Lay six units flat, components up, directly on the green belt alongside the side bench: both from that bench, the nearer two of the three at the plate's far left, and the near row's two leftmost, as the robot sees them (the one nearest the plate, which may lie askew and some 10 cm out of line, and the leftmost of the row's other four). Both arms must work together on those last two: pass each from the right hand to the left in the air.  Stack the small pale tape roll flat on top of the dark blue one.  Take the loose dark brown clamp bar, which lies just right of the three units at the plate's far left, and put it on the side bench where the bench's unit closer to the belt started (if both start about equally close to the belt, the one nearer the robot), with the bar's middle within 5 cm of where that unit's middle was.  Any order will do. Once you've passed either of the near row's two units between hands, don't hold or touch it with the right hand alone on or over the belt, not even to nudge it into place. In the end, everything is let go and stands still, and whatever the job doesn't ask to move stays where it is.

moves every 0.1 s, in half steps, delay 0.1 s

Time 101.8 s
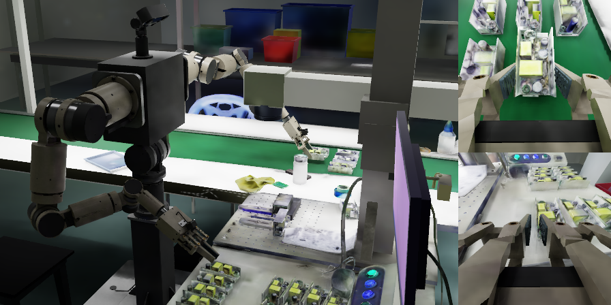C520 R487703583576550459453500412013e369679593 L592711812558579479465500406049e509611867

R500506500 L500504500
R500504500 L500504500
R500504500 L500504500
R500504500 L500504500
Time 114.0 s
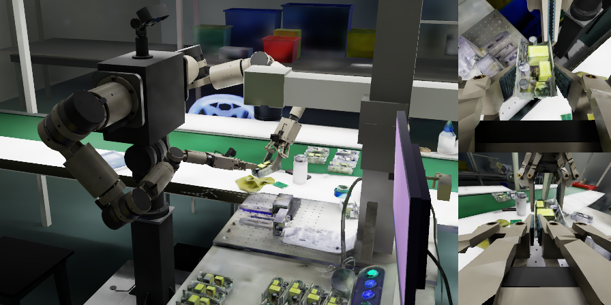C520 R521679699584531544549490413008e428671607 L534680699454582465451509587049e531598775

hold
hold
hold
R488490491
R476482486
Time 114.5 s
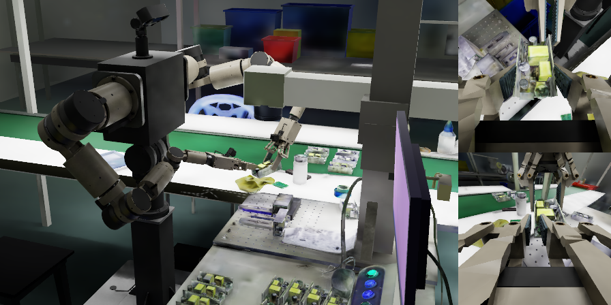C520 R521679699584531544549490413012e428671607 L534680699454582465451509587049e531598775

R458470479
R445460473
R467476485
R492496496
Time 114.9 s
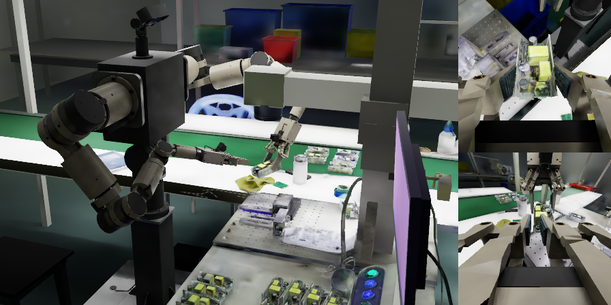C520 R512672694584531544549490413012e426673604 L534680699454582465451509587049e531598775

hold
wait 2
L500488500
L501474502
L501448502
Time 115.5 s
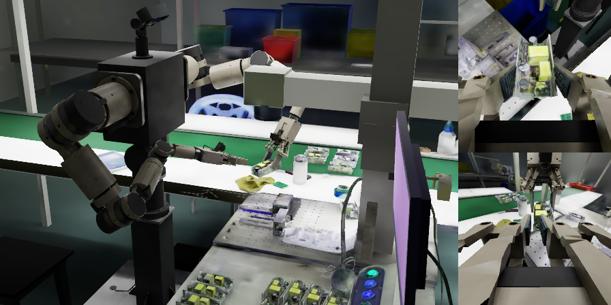C520 R512672694584531544549490413012e425673603 L533679699454582465451509587049e530596775

L500430500
L513416517499492498490
L522406537497484499490
L533414556496474501490
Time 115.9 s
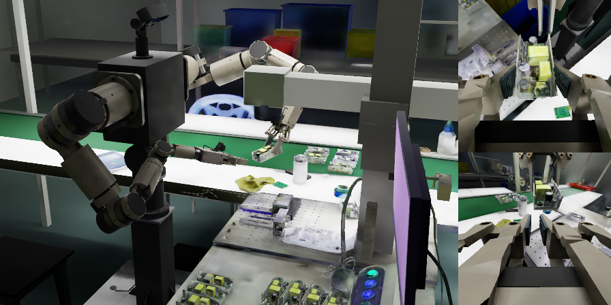C520 R512672694584531544549490413012e425673603 L535663702455582463448509585049e530587781

L541430570494468502490
L543432576494466502490
L543432576494464502490
L545432575494464502490
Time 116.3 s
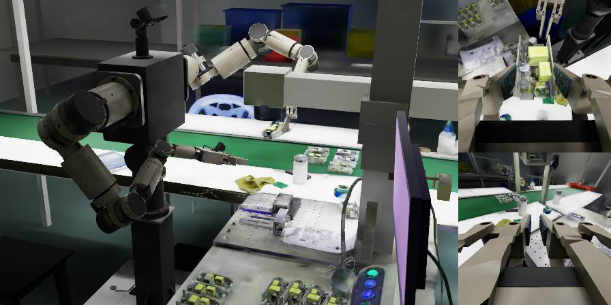C520 R512672694584531544549490413012e425673603 L543648717464580451429511569049e529574803

L545432575495466504490
L543434576496466501490
L543434576496464501490
L524460542496480501490
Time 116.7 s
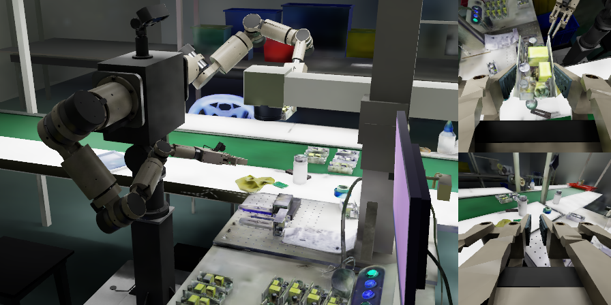C520 R512672694584531544549490413012e425673603 L552634734477578441413511548049e524567823

L505490509
hold
hold
L503502497e503504501
L509512490492496501490e507518508
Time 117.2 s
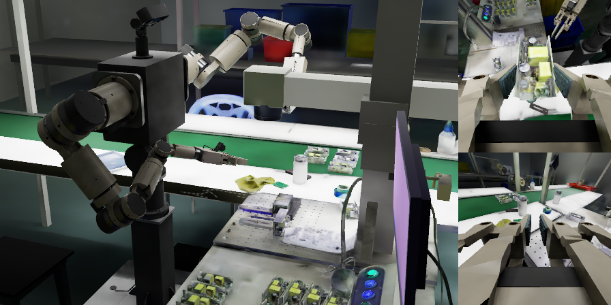C520 R512672694584531544549490413012e425673603 L554631737480577439410511543049e522567828

L519526482484490504490e514534520
L528540479481486507490e518552525
L539550477477480508490e521568533
L549560484474472510490e516578543
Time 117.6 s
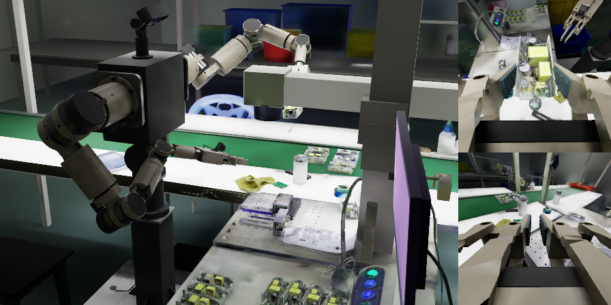C520 R512672694584531544549490413012e425673603 L560637733484568429407513533049e524576833

L557572498474466510490e508586550
L563584515478458510490e497592555
L569596537483452513490e487594558
L568608562488450513490e475590558
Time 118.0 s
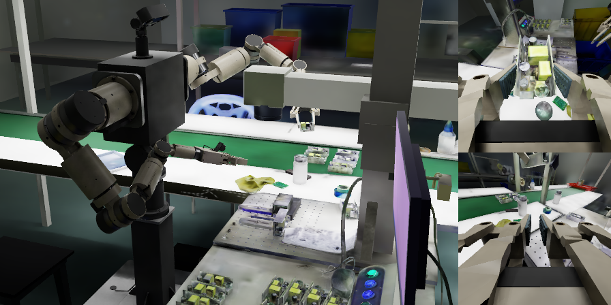C520 R512672694584531544549490413012e425673603 L574654734503554416401510503049e525594844

L561618586494446513490e463582561
L551626609501444515490e454574560
L536628627507448514490e446562556
L519626638514452514490e444550550
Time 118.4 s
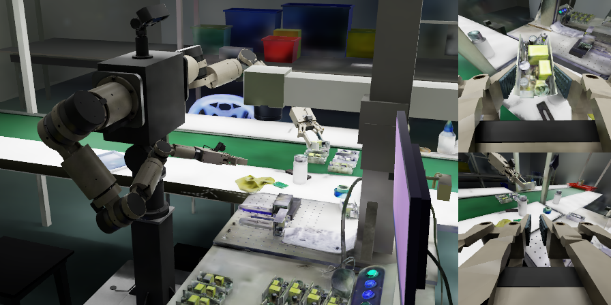C520 R512672694584531544549490413012e425673603 L587683758535555424409500458049e515611857

L502616638516456513490e444536546
L490598629516460513490e448524538
L483578611515468512490e458514530
L482556585512478509490e467508521
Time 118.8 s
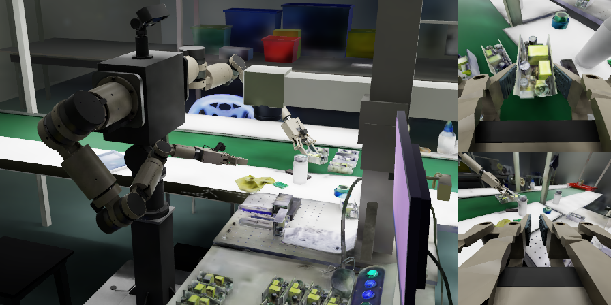C520 R512672694584531544549490413012e425673603 L587702783549565442424499435049e506618865

L486534550508488505490e483502511
L495512517e495500504
hold
hold
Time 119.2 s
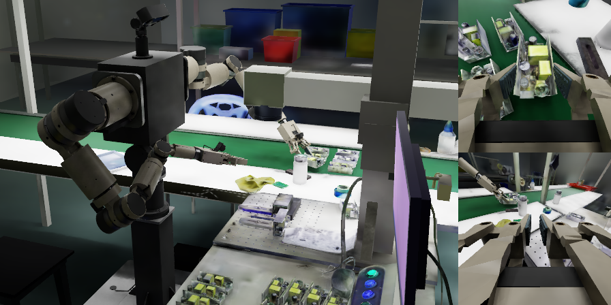C520 R512672694584531544549490413012e425673603 L585708792551570449429500429049e502619867

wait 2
L500502500
L500506500
L498508501
L498508501
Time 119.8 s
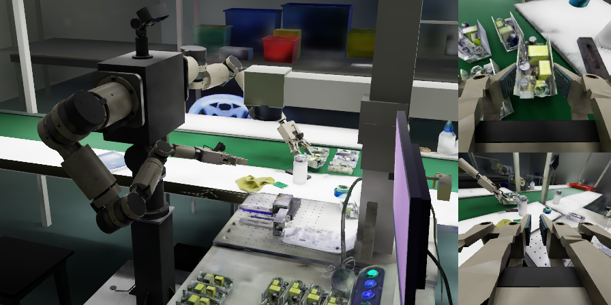C520 R512672694584531544549490413012e425673603 L585709792551570449429500429049e502619867

L500506500
L500506500
L500504500
L500504500
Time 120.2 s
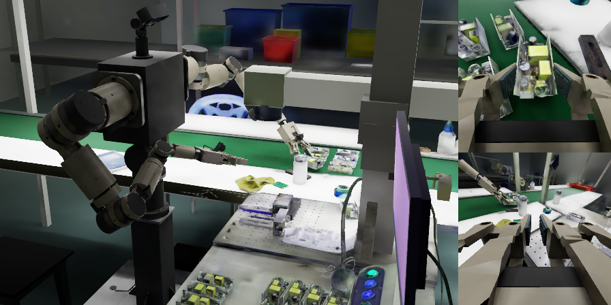C520 R512672694584531544549490413012e425673603 L585710792551570450429500429049e502620867

L500504500498502501490
L500506500
L500506500
L500506500
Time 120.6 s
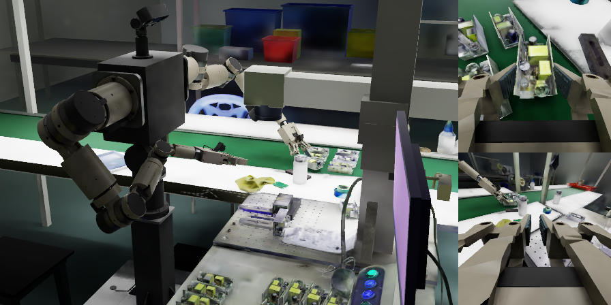C520 R512672694584531544549490413012e425673603 L585711792550569449429499430049e502621867

L500506500
L500504500
L500504500
L500504500
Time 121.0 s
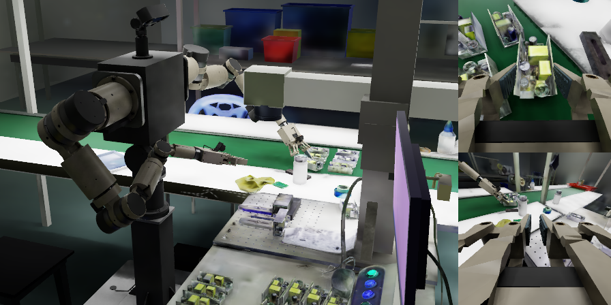C520 R512672694584531544549490413012e425673603 L585712792550569449429499430049e502622867

hold
hold
hold
hold
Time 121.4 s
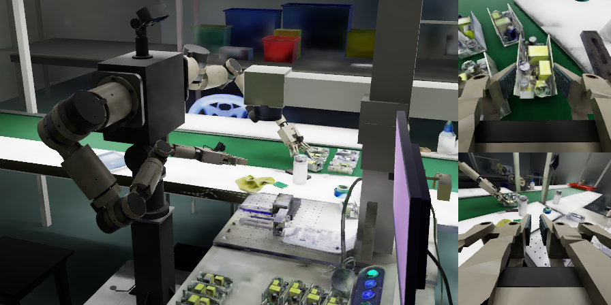C520 R512672694584531544549490413012e425673603 L585712792550569449429499430049e502622867

L500500500499500498524
L500498500499500498524
L498492501500500500521
L502482499500500500506
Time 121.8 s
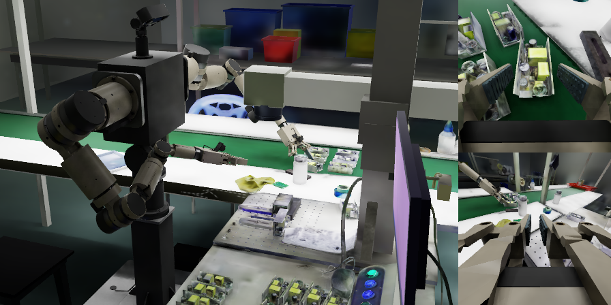C520 R512672694584531544549490413012e425673603 L585712792550569448429500430069e501622867

L502470499
L503462501
L506452500
L509448497497498492500
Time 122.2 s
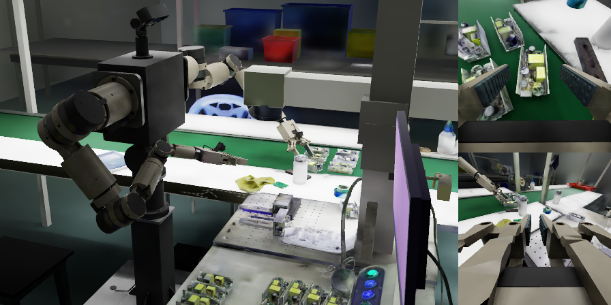C520 R512672694584531544549490413012e425673603 L584707792550570448429499430072e502618868

L509462497498496494500
L501488504503500503500
L501494504504504505500
L501496504504504505500e508492499
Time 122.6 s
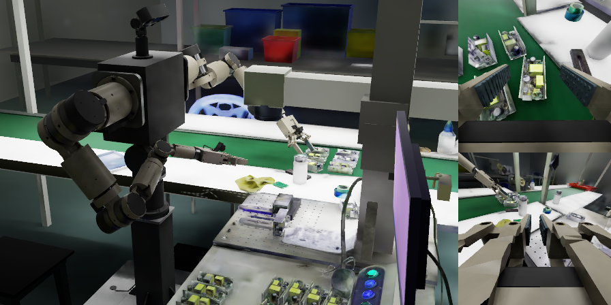C520 R512672694584531544549490413012e425673603 L585701791553567448430500428072e500616870

L501496504504504505500e508492499
L500496504504504505500e508492499
L500496504504504505500e508490499
L499496503504504505500e508490499
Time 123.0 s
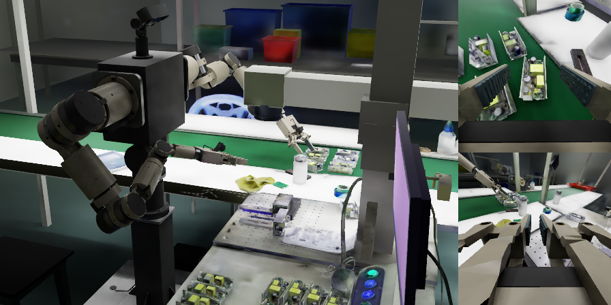C520 R512672694584531544549490413012e425673603 L585701791553567448430500428072e500616870

L499496503504504505500e508490499
L499496503502504506500e510490498
L499496503502504506500e510490498
L499496503502504506500e510490498
L499496503502504506500e510490498
L499496503502504506500e510490498
L499496503502504506500e510490498
L499496503502504506500e510490498
L499496503502504506500e510490498
L499496503502504506500e510490498
L499496503502504506500e510490498
L499496503502504506500e510490498
L499496503502504506500e510490498
L499496503502504506500e510490498
L499496503502504506500e510490498
L499496503502504506500e510490498
L499496503502504506500e510490498
L499496503502504506500e510490498
L499496503502504506500e510490498
R497496492500502500540 L500500500500500500500
R497496492500502500540e507494491 Le500500500
R497494492500500500540
R495492487500500500533
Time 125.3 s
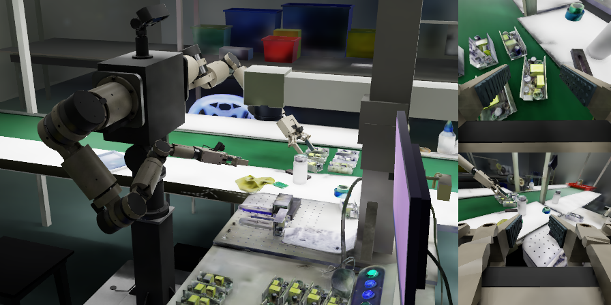C520 R511671693584531544548490413048e426672602 L585701792553567448430500428072e500616870

R497496491500500500521e506494487 Le500500500
R497496492500500500510
R497494491
R496494489
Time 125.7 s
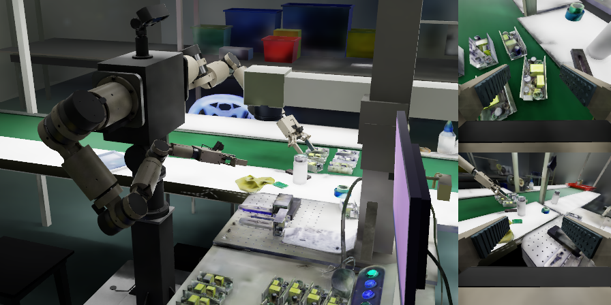C520 R510670691584531544548490413074e427671600 L585701792553567448430500428072e500616870

R498496490
R499496492
R497496492
R497496492
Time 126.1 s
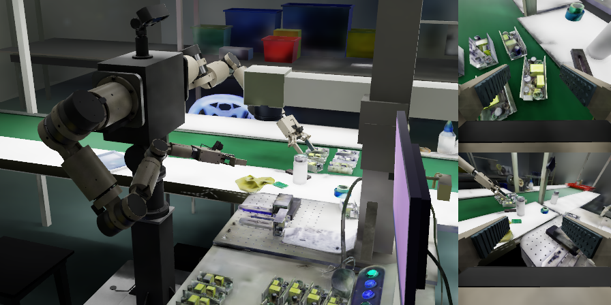C520 R510669689584531544548490413074e427671598 L585701792553567448430500428072e500616870

R497496492
R498496494
R498496494
R498496494
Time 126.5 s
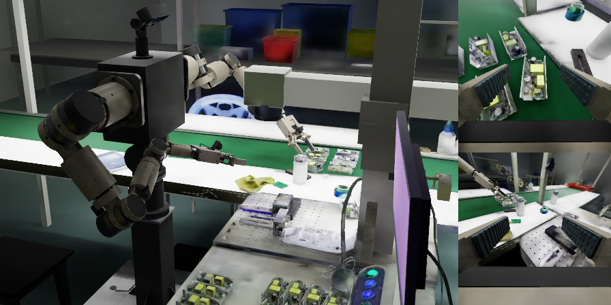C520 R509669688584531544548490413074e426672597 L585701792553567448430500428072e500616870

R500498494e488508502
R500498496e486508503
R499498496
R499498496
